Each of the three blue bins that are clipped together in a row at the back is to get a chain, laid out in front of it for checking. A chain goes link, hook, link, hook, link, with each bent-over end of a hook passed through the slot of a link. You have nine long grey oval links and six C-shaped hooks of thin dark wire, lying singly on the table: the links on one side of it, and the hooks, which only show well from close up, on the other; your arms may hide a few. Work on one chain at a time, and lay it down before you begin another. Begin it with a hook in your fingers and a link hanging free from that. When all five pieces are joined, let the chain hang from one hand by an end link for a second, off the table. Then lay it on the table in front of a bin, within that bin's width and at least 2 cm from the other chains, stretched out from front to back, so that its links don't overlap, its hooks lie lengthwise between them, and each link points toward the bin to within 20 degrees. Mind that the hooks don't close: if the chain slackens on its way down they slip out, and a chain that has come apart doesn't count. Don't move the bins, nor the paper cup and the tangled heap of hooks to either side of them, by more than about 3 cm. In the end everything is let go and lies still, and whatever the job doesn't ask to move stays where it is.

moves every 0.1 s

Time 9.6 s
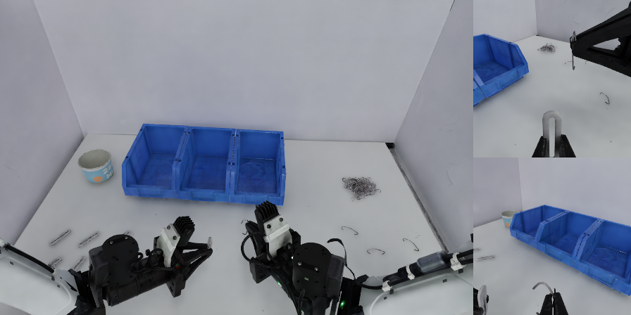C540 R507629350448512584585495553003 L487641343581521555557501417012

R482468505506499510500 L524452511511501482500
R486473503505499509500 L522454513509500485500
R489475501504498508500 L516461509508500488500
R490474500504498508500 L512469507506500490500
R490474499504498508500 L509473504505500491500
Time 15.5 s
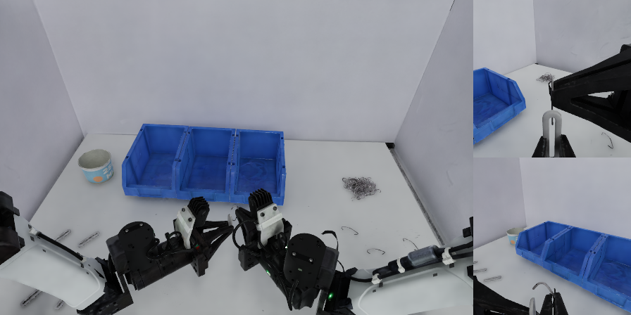C540 R502621352447503585585500553003 L498629349583503556556500417012

L503500502
L503502501
L502502501
L501502501
hold
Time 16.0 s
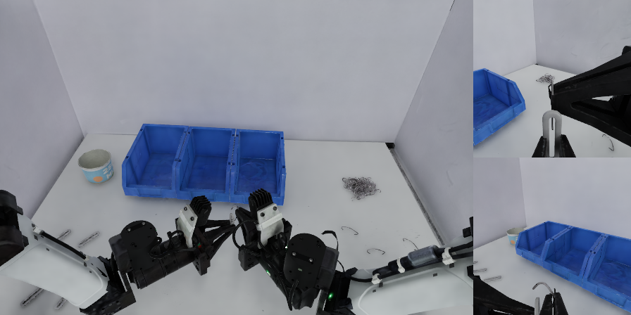C540 R502621352447503585585500553003 L499629350583503556556500417012

hold
hold
L501501501
L501502501
L502502501
L502503501
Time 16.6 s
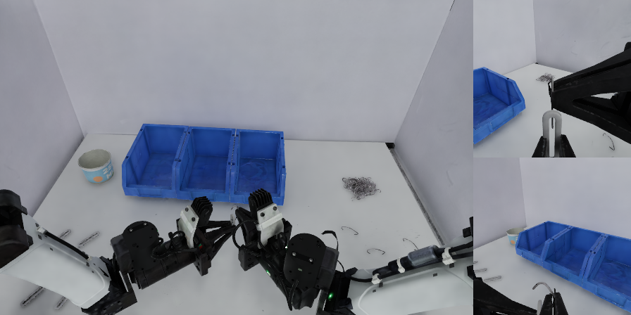C540 R502621352447503585585500553003 L500630350583504556556500417012

L502504501
L502503501
L501504501
L501504501
L501502501
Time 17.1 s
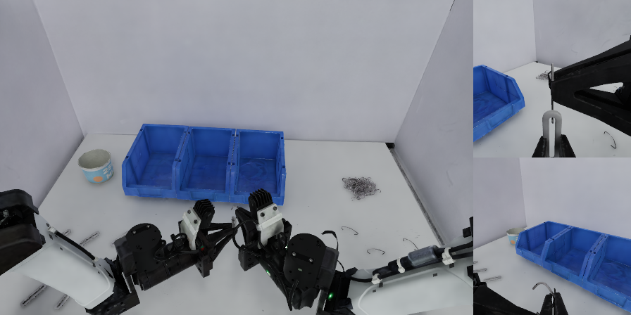C540 R502621352447503585585500553003 L500632350583504556556500417012

L501501500
L500500500
hold
hold
hold
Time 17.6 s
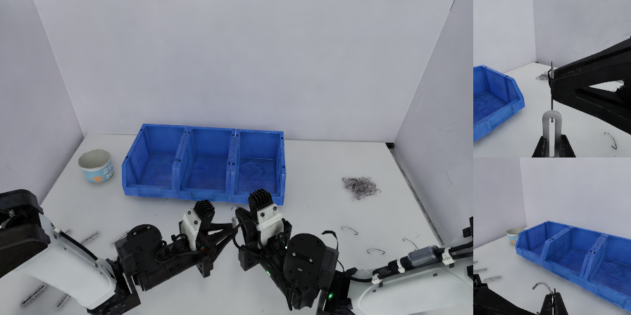C540 R502621352447503585585500553003 L500633350583503556556500417012

hold
L500500500500500500512
L500500500499500500512
L500500500499500500510
hold
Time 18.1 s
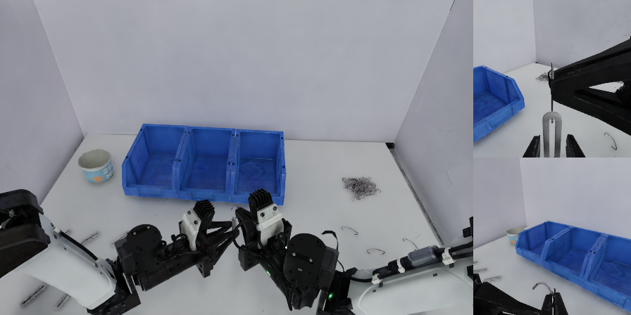C540 R502621352447503585585500553003 L500632350583503556556500417024

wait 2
L497500499
L495500497
L489500494
L482501490
L471501493497498504518
L464498497496496507518
L458497510493492512512
L453505521490489519500
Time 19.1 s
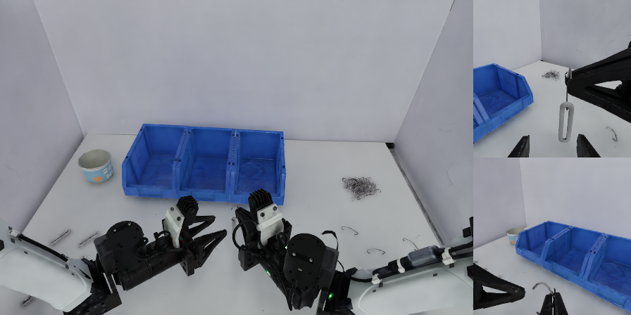C540 R502621352447503585585500553003 L493629349581505559559500419042

L447522529483487527500
L444537532478486534500
L439542529474486537500
L436545522471486537500
L428550508468487536500
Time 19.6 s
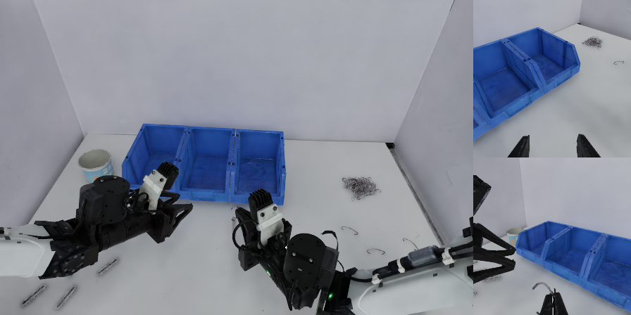C540 R502621352447503585585500553003 L471630366559540570575505434042

L422552498466488534500
L417551486465488532500
L416546477464488530500
L418542463463490526500
L419539455462490524500
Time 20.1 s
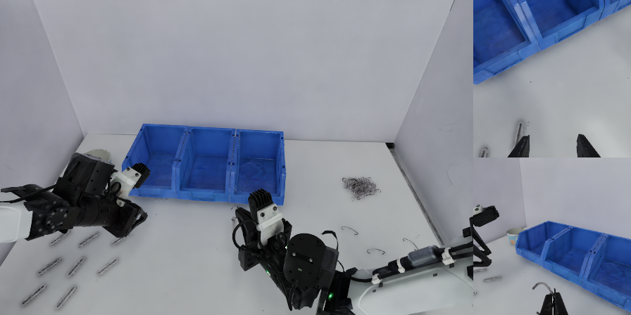C540 R502621352447503585585500553003 L442643366527578556585508447042

L421539443461490521500
L425538435460490518500
L432539428461491515500
L439539425461491512500
L451539428465493509500
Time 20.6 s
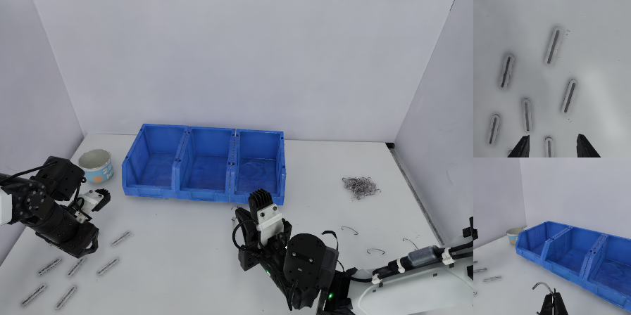C540 R502621352447503585585500553003 L416654350505597525591506460042

L460543429468495507500
L474540440474498505500
L483536452479499503500
L491527466484500502500
L494520474488501501500
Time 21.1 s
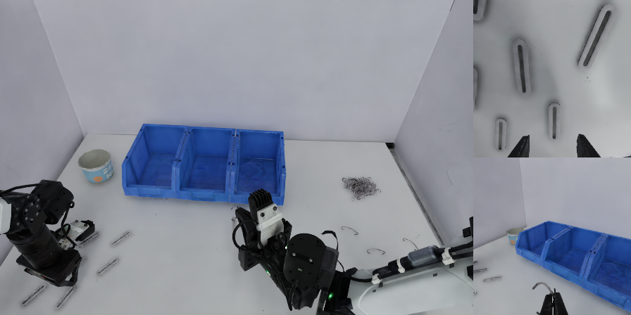C540 R502621352447503585585500553003 L408664338499600504593502464042

L496514480491501500500
L497511481493501500500
L497510481493501500500
L497509480492500500500
L497509480492500500500
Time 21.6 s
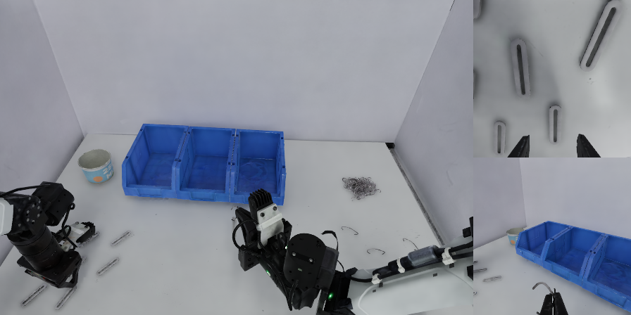C540 R502621352447503585585500553003 L408665338499600504593502463042

L497508480492500500500
L498508481493501500500
L499505485494501500500
L500502490496501500500
L500500494
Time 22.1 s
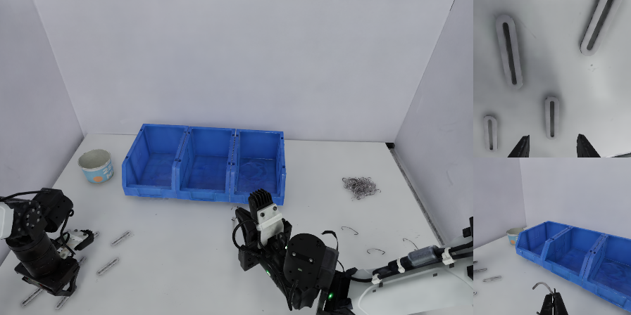C540 R502621352447503585585500553003 L408667334499600499593501463042

L500500497
hold
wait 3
L500503500
L500507500
L499514500
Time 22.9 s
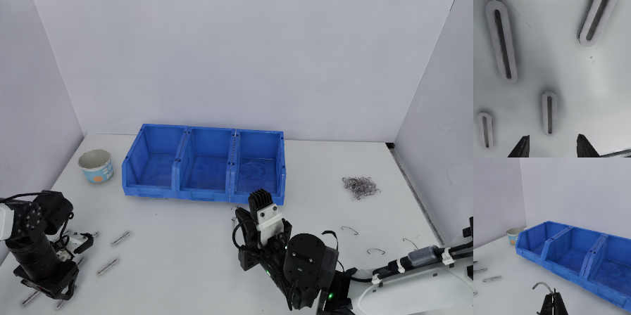C540 R502621352447503585585500553003 L407668332499600497593500463042

L499519502
L499519506
L500516509504499499500
L500510512505499499500
L501506512505499499500
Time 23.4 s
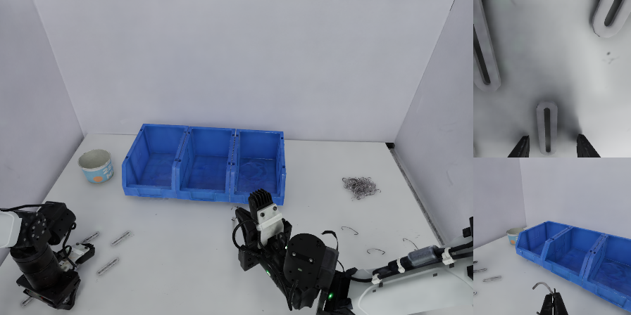C540 R502621352447503585585500553003 L407675330499600494593499463042

L501503511504500499500
L501502510504500500500
L501502510504500500500
L501502510504500500500
L501502510504500499500
L501502510504500500500
L501502510504500500500
L501502510504500500500
L501502510504500500468
L501502509504500500468
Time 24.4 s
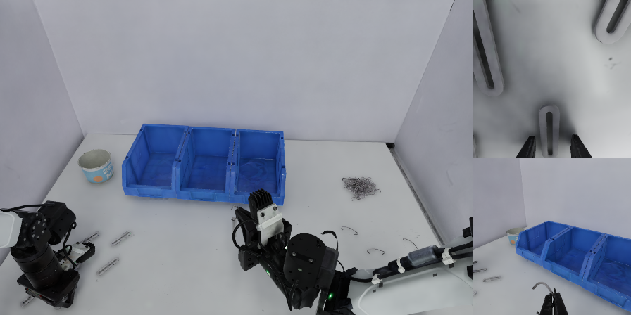C540 R502621352447503585585500553003 L407675331498600496593500463022

L501502508503500499479
L501502504
L501502504
L501501504
L501502504
L501501504
L501499504
L501496504
L505489508504500499500
L509482513506501498500
L520470525513504496500
L530459537520506494500
L547450549529510491500
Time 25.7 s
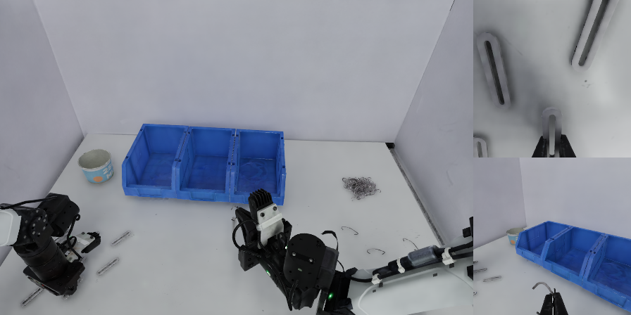C540 R502621352447503585585500553003 L411670337501600507591502458012

L558447554534511488500
L570446555538512484500
L578443556540512480500
L586439550542512475500
L590435544542513471500
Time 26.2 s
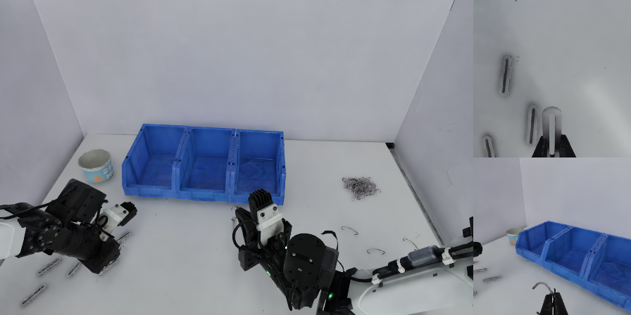C540 R502621352447503585585500553003 L436657352522588542581508442012

L591433530541513467500
L590433517539513465500
L587430501536514461500
L585424491535515458500
L577422484532514456500
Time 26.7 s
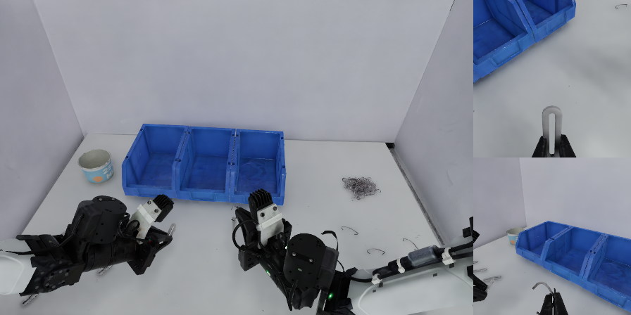C540 R502621352447503585585500553003 L467643352559554560568507427012

L571422478530514455500
L561428480525512459500
L553431484521510462500
L543437495516506469500
L535444503512503474500
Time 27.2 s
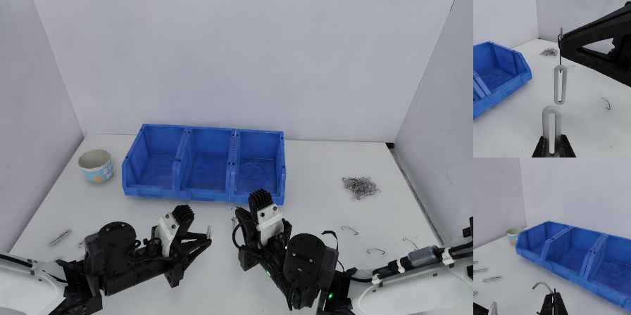C540 R502621352447503585585500553003 L488634344581521556556503417012

L528449508509501480500
L524452511508500483500
L517458508506499486500
L512465505505499488500
L509469503504499490500
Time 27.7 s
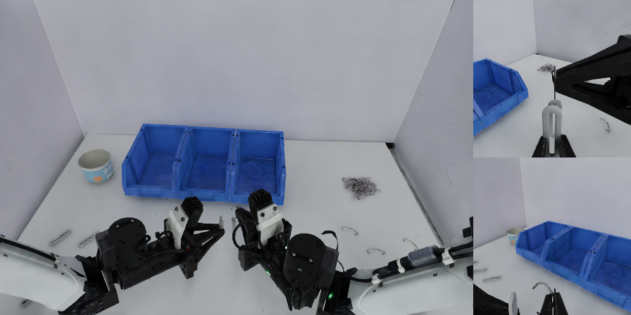C540 R502621352447503585585500553003 L494629347582512556556502417012

L507470502504499490500
L507470502504499491500
L507471502504499491500
L507471502504499491500
L505474502503499492500
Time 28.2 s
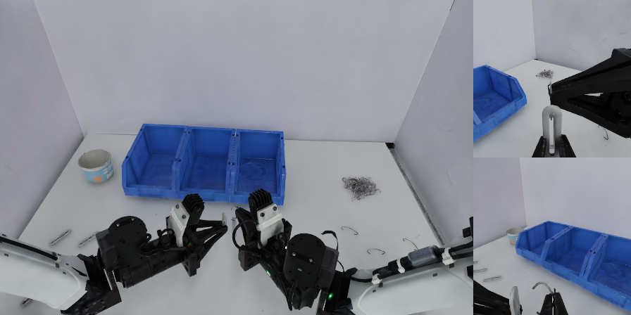C540 R502621352447503585585500553003 L495625347583507555555501417012

L502482502502499494500
L499491502501499497500
L499495501
L499497500
L499498500
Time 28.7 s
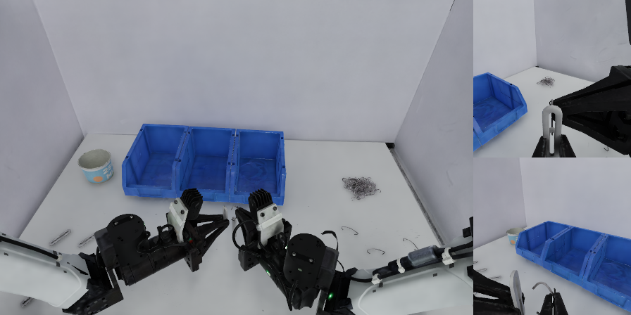C540 R502621352447503585585500553003 L496622348583503556556500417012

L499498500
L500498500
L500498499
L500498500
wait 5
L500500500
L500497500
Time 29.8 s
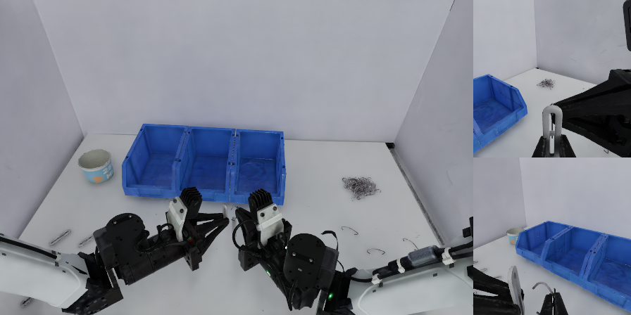C540 R502621352447503585585500553003 L496621348583502556556500417012

L500492500
R500500501 L500488500
L500487500
L501489501
L503497502498500503500
